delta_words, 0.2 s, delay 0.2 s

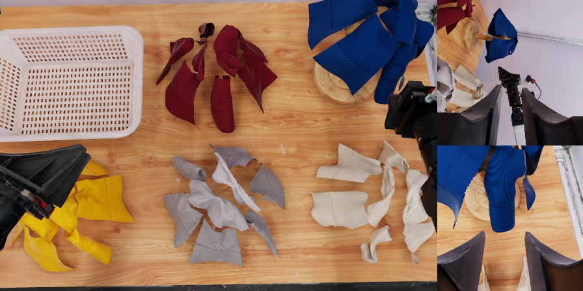R 339 605 266, 9 39 91, 100 -1 -9, 46. L -195 472 125, 44 22 87, 9 -98 20, 23. Camera 823, 0 96 28, 100 0 0

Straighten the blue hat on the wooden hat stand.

R down 8 away 18 tipaway 0 open 6 L tipaway 0 open 1
